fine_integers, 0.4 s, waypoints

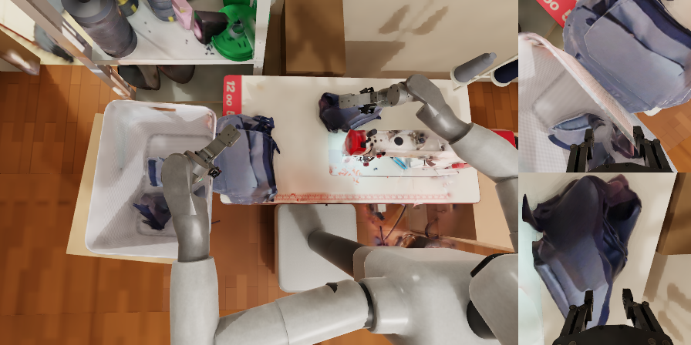R 576 11 128, 30 5 -95, 94 15 31, 36. L 328 541 242, 25 -6 -97, -66 -74 -13, 50. Camera 199 430 1008, 13 -5 -99, 0 -100 5
57591,1070,12771,18975,22202,3489,3594,32776,54088,24179,-28699,11126,-3960,4977

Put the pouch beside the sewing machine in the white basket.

58226,-6337,19441,18845,23060,5048,3612,38437,43431,23301,-28268,13523,-4585,4992
